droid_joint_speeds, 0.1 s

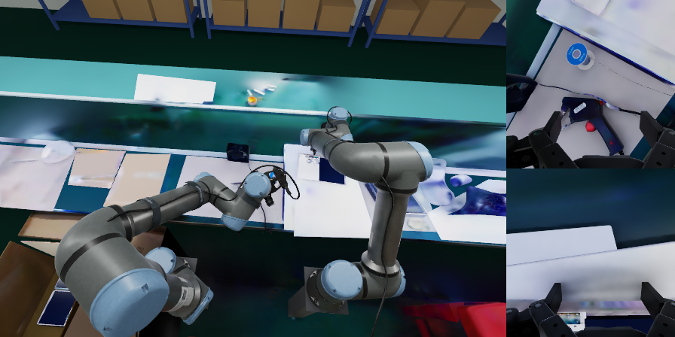R joints -82 -126 -91 -53 90 12, 670 -351 13, 0 0 -100, -9 -100 0, 88. L joints -125 -83 -132 -28 101 27, 338 -37 181, 47 -11 -88, -78 -52 -35, 87. Camera -186 -10 1079, 57 2 -82, 7 -100 2

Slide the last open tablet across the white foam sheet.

[0.01, 0.09, -0.16, 0.03, -0.01, 0.11, 0.00, 0.00, 0.00, 0.00, 0.00, 0.00, 0.00, 0.00]
